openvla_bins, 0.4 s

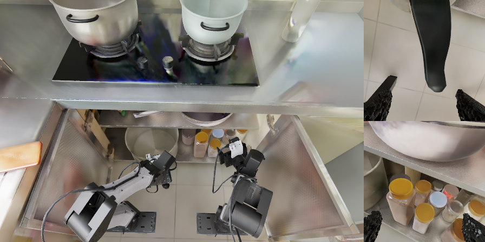R 210 117 972, -31 -53 79, 93 -35 13, 85. L -106 266 955, -1 33 94, 97 -21 8, 70. Camera 1218, 1 -53 -84

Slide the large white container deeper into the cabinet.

128 128 127 128 127 128 232 133 136 134 122 128 125 190
